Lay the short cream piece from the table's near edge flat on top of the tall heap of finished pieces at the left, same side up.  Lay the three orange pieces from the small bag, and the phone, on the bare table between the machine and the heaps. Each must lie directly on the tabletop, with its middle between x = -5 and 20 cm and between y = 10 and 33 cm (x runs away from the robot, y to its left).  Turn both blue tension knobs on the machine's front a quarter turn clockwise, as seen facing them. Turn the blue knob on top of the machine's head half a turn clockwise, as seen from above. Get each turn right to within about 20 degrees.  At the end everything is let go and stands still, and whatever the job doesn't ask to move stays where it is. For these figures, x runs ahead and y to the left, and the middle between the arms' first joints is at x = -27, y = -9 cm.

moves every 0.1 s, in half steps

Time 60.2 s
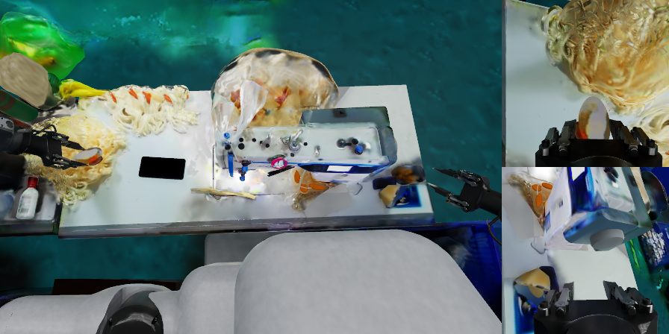C573 R621690301459570559513441579040e626639171 L379705320533594509475500597046e370629225

R486504496503492492500 L475502517500496500490
R488506496503492494500 L475502517500494500490
R486504496503494494500 L475502517
R488506496503494492500 L473502517500496500490
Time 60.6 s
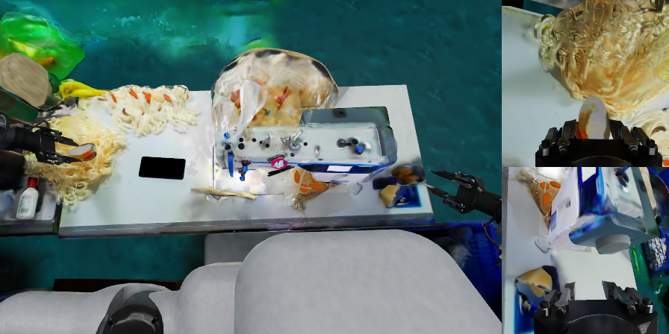C573 R619691300459571558506439579038e625640170 L374705324533594510472499596046e370628229

R488504496503492492500 L473502517
R488504496503494494500 L478502513498496500490
R490504497503494494500e494518497 L478502513
R488506496503492494500e494520497 L476504515500496500490
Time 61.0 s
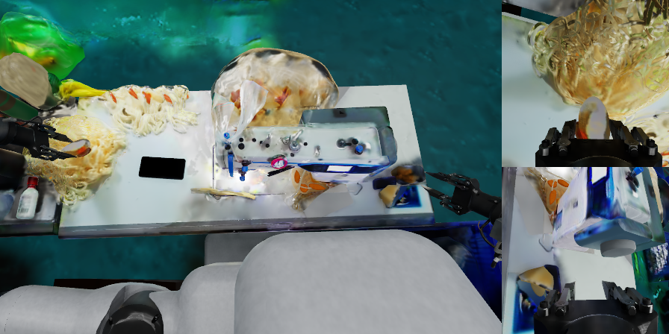C573 R617692300460571558499437578038e625642169 L370705327533594510470500595046e371627233

R488504496503492494500 L474504515500494500490
R486506496503492492500 L476504515
R486506496503492492500 L475502517500496500490
R486504496505492495500 L473502517
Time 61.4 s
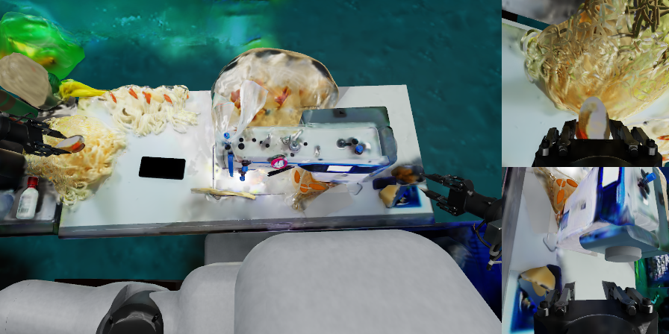C573 R615693299461572557492436576038e624643169 L364705330532594512468499595046e371626237

R488504496505494495500 L474502515498496500490
R490506497503494494500 L478502513
R486506496503492492500e492522497 L478508513500496500490e507482525
R485508494505490491500e489526494 L478514513e507480525
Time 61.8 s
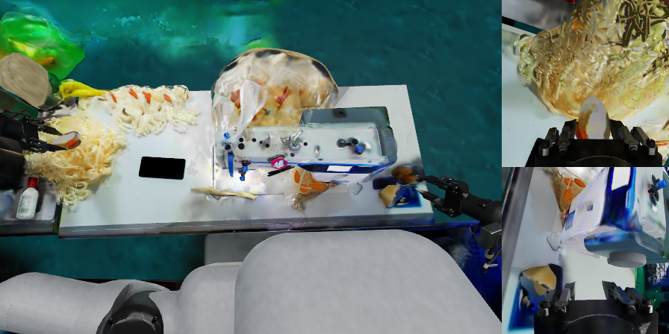C573 R614695298462573557484434574038e622646168 L360706333533594512465500594046e372625242

R481508493505488491500 L472512510
R481508493505488491500 L474512515500496500490
R482508496505488491500 L476514515
R479510493508486489500 L479518509
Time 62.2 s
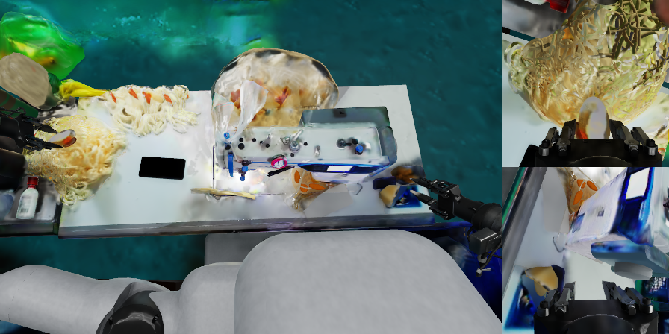C573 R611697296463574556473433569038e620649167 L356708335532594513464500593046e374624248

R475512492510482487500 L485520508e509490525
R471514492510482487500 L487522506e509490525
R480508497505488493500 L488514502
R478506497505488493500 L494504503500498502519
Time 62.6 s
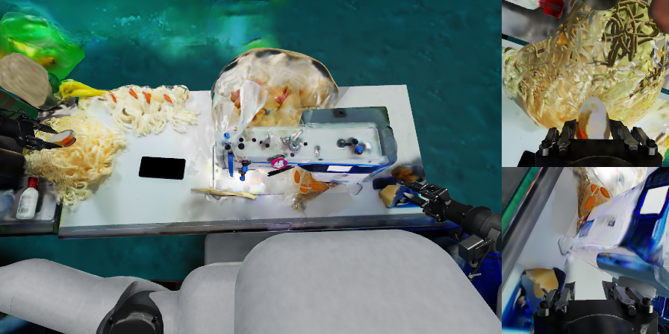C573 R607699295463574556462433563038e618653165 L354711337532594513464500593046e375623252

R476510495510484487500 L500502502500498500519
R471512494510480485500 L500502500500500500515
R482516485501486490500
R481512491503488492500
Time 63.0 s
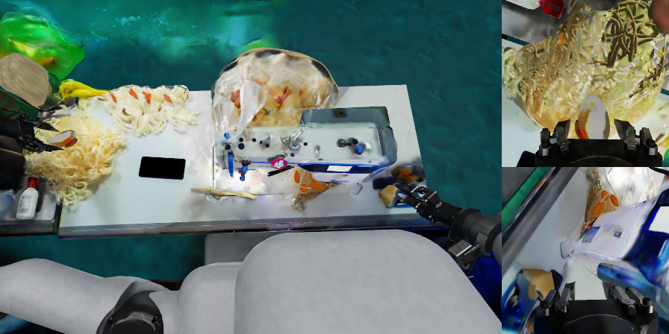C573 R603701295463573557448433553038e619638163 L354711337532594513463500593064e375623252

R478514495508484487500e502454498 Le503486506
R471516492508480485500 Le505484507
R479512493503488492500
R478508497505488495500e504472503 L502498502
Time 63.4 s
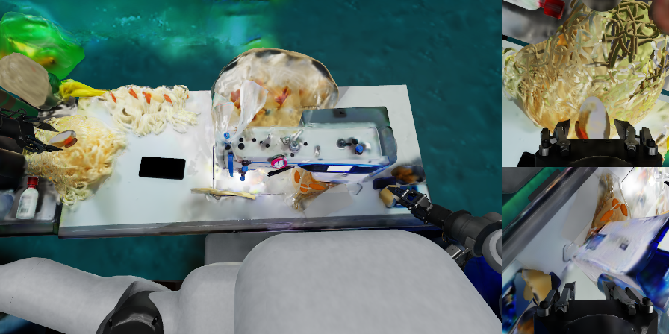C573 R599703294463574557438435544038e619633163 L353712337532594513463500593064e375621252

R476510499510484489500e504472503
R471518494508480487500
R478510495505488493500
R482504500505490495500e507468507 L498488500
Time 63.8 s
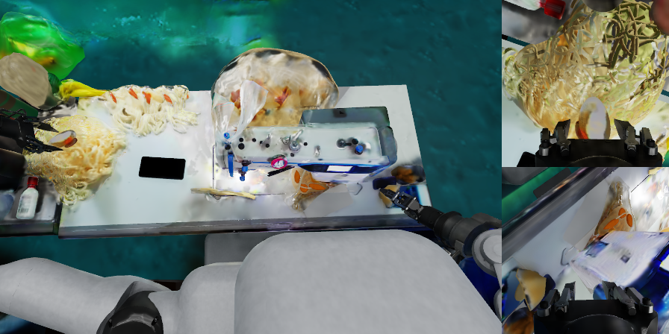C573 R595706294463573557429438533038e619631163 L353711336532594513463500593064e376621252

R484506500505488493500e511456512 L494476497e504480503
R480512495505486493500 L490470497e504478503
R480510499507488493500 L487472492
R482508500505490495500e507478509 L491478495
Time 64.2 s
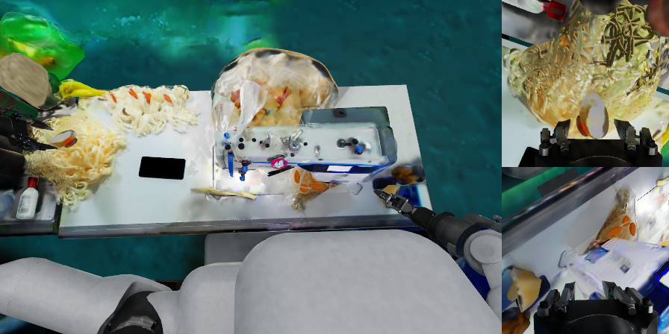C573 R592707294462573557423441524038e620627165 L352706336532594513463500593064e376618252

R484504502505490495500e510472514 L493478491
R486508498505488493500 L494476485
R484506500505490493500 L496474483
R482508502505490495500 L498474484e500476486
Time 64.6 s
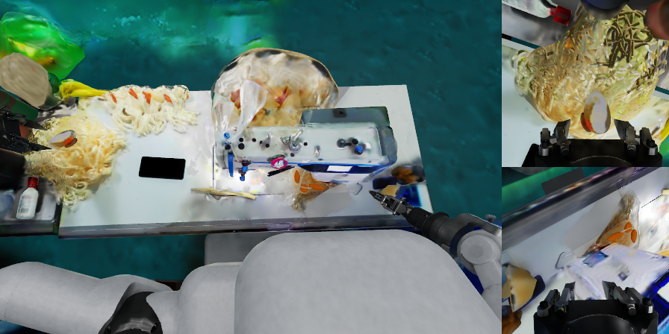C573 R589709294461573556418445516038e622624166 L351701333532594513463500593064e375616249

R481506503507488495500 L498474484e502474486
R484506502505490495500 L494476483
R484504502505490495500e507494509 L500480482
R483504504505490495500e509494509 L501484476
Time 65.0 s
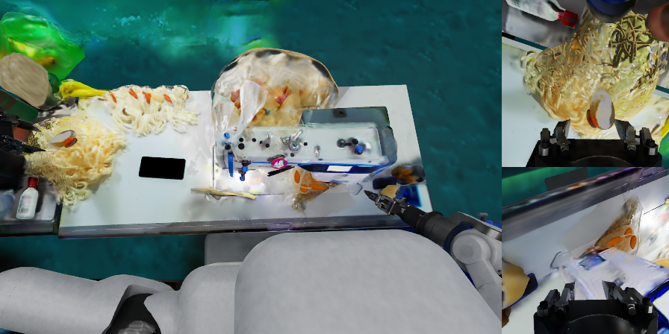C573 R587710294461572557415448507038e623624167 L351697330532594513463500593064e375613245

R484508500505490497500 L506482475
R484508500505490497500 L507482477e498484471
R486508500505490495500 L507482477e498484473
R484506502505490495500 L504482474
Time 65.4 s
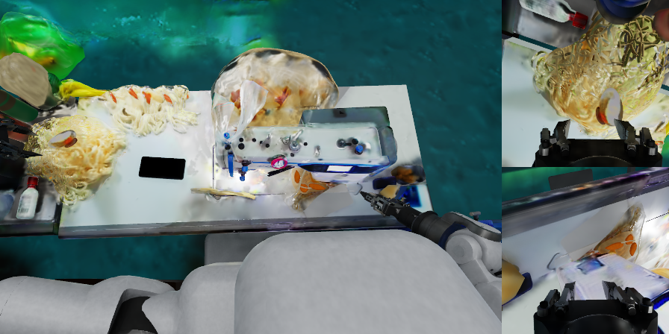C573 R585711295460572556413451501038e624624169 L352694326532594513463500593064e374611240

R486504502503492496500 L505486480
R486504502505492497500 L505488480
R486504502505492495500 L505486476
R484504502505490497500 L506484475
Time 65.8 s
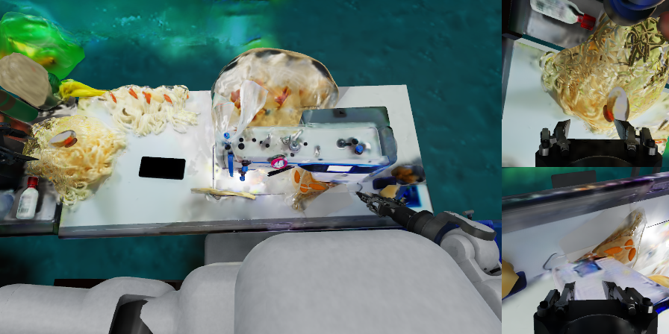C573 R582713295459572556411454493038e626624170 L353690321532594513463500593064e374609234

R483504504505490497500 L508484475
R486508502505490495500e504516503 L508486475
R488506502505490495500e504516503 L508484475
R486502502505492497500 L507488479e506474483
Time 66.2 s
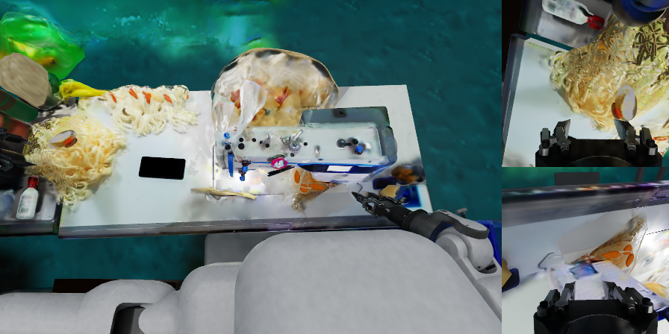C573 R580714295458572555410458486038e627626172 L354687317532594513463500593064e374606230

R481506503507488493500 L504494488
R473510504509482491500 L499498494
R469512504509480491500 Le511470512
R480510501505488495500e509516509 Le514462516
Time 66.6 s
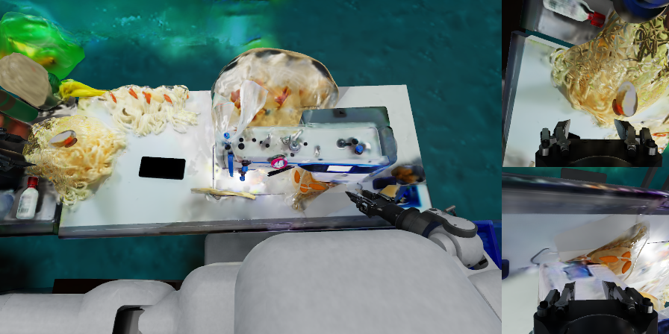C573 R575716297456571555410465473038e630626175 L355686316533594514463499593064e376602230

R478510501505486495500e507518509 L493504493
R473508506509482491500 L497508494
R471510506512480489500
R480508501507488493500 Le518462519
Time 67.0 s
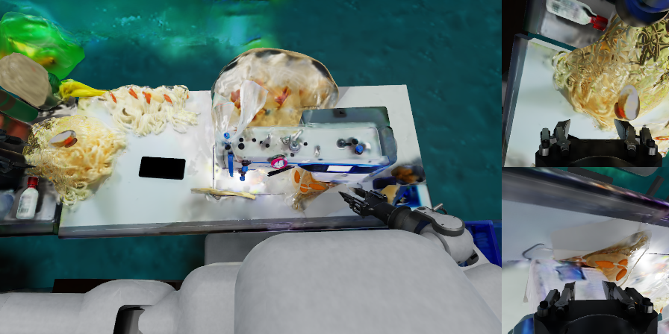C573 R571718298455571554412473461038e632629178 L355686316533594513463500593064e376600231

R480508499505488495500 Le521456523
R477510503507484493500e512514516 L493502491
R475512503507482491500e512516518
R479508505507486493500
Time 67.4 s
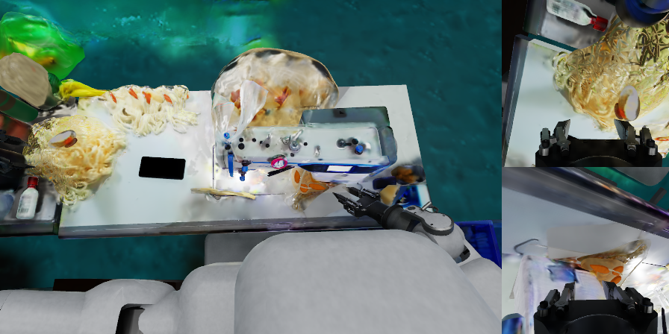C573 R567720298453571553415481450038e635630182 L354687315532594512463500593064e378596233

R481508503507488495500 L502498502e517468521
R483508504507488493500 L501498504e521466525
R486508502505488493500 L497502495
R486506502505490495500
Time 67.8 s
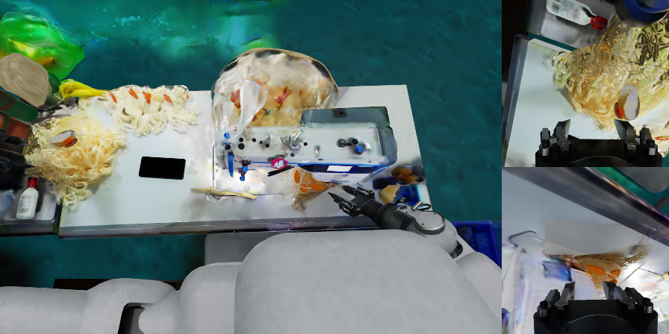C573 R564721299452571552419487443038e637631186 L354686315532594512463500593064e380592235

R486506500505492497500
R488506498503492496500 Le515476520
R490506499503494496500 Le517474523
R492504501503494496500e503508506 L497500495
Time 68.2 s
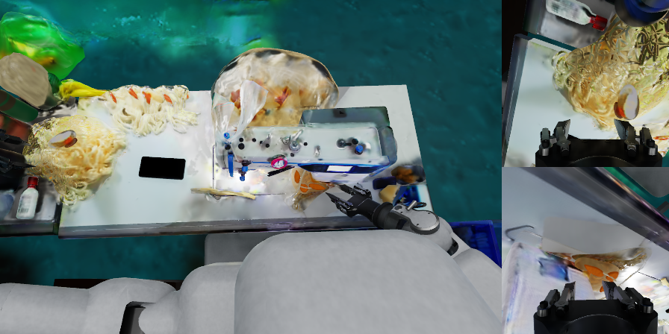C573 R562722300452571552421491439038e638630189 L354686315532594513463500593064e382590237

R490504499503492496500e503510506
R490502503505492497500
R490504501504494499500
R490504503503494496500 Le512486516
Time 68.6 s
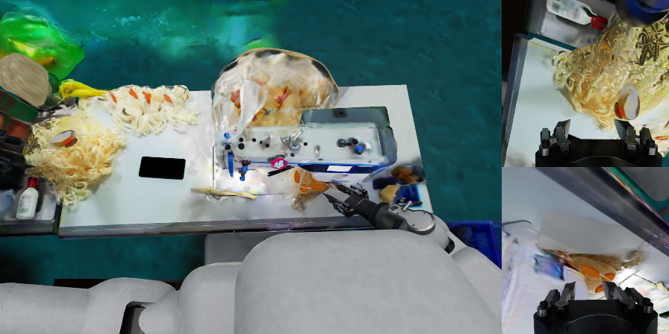C573 R560723300450570551425494434038e639631191 L354686316532594513463500593064e382589238

R492506503503494496500 Le512486516
R492504503505494497500 L496502497
R492506501503494496500
R492506501503492496500
